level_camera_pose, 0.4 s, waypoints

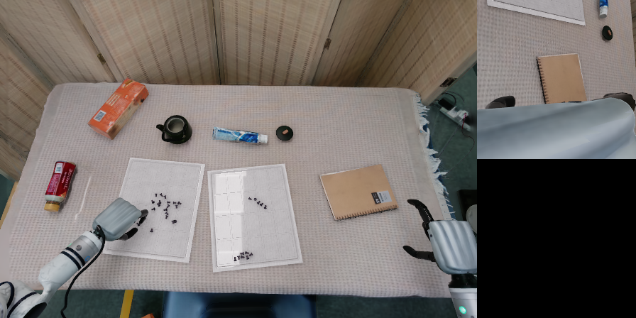R 402 679 132, -43 77 48, 3 -52 86, 103, tips -17 69 145, -20 159 147, -29 79 93, -42 84 75, -56 85 63. L -308 819 163, 29 95 -11, 51 -5 86, 16, tips 6 99 113, 25 117 142, 24 81 82, 39 86 72, 57 83 68. Camera 875, -2 91 42, 100 2 0
R600670283457577548503448586103t500500500i500500500m500500500r500500500l500500500 L423705291529595489551495586016t500500500i500500500m500500500r500500500l500500500

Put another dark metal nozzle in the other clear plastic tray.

L429713290528595487555495584024
